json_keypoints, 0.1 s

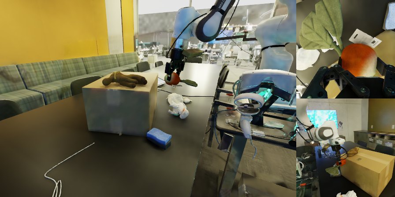R 452 131 291, 13 -6 -99, 28 96 -2, 71. Camera 185 887 483, 46 -81 -37, -87 -50 0
{"arm": {"points": [435.8, 138.7, 409.8, 438.8, 87.5, 292.1, 464.7, 175.0, 290.1]}}

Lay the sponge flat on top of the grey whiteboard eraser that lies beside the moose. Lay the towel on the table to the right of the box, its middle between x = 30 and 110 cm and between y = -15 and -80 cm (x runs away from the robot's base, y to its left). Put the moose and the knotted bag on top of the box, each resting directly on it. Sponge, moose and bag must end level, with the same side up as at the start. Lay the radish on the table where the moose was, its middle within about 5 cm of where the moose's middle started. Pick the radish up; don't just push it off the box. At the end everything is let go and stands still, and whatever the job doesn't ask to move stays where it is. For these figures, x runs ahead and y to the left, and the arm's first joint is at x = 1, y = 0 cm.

{"arm": {"points": [403.4, 144.6, 388.3, 412.2, 114.1, 269.8, 427.4, 163.6, 269.4]}}
